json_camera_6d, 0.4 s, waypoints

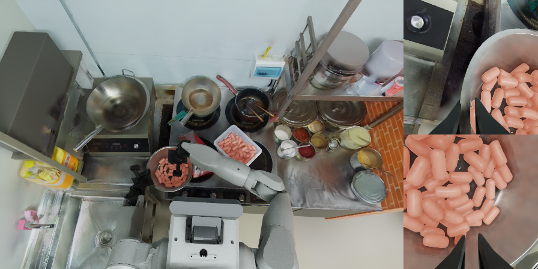R -156 150 1336, -36 40 84, -93 -15 -33, 13. L -296 202 1336, 11 -49 87, 94 -24 -25, 13. Camera 1408, 2 -40 -92
{"right": {"position": [-0.156, 0.150, 1.336], "rotation": [0.004, 0.905, -0.425, -0.934, -0.149, -0.325], "gripper": 0.013}, "left": {"position": [-0.296, 0.202, 1.336], "rotation": [-0.333, -0.840, -0.428, 0.936, -0.242, -0.254], "gripper": 0.013}}

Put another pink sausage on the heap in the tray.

{"right": {"position": [-0.208, 0.178, 1.363], "rotation": [0.071, 0.908, -0.413, -0.924, -0.096, -0.371], "gripper": 0.013}, "left": {"position": [-0.294, 0.202, 1.337], "rotation": [-0.330, -0.843, -0.425, 0.937, -0.238, -0.255], "gripper": 0.008}}
